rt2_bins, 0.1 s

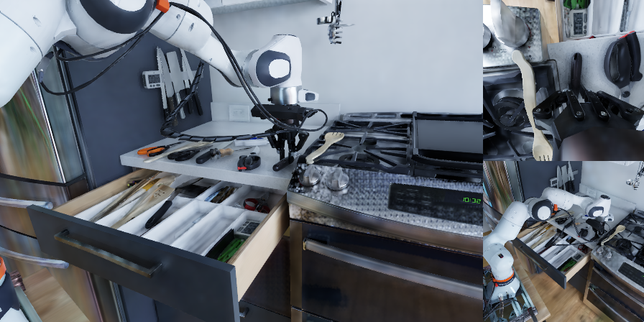R 746 -14 19, 0 0 -100, -16 99 0, 24. Camera 39 -502 318, 68 65 -33, 68 -73 -6

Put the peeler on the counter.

0 128 128 128 128 128 128 242
